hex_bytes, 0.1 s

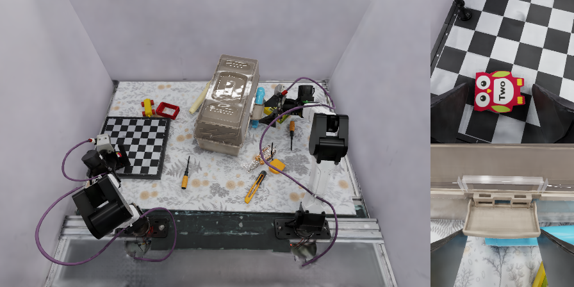R 193 852 673, -95 20 24, 25 0 97, 89. L -453 900 480, -21 47 86, 97 1 24, 84. Camera 947, -2 86 52, 100 2 0

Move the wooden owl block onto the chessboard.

7FB8007FF8008008000F48038027F980080080016A
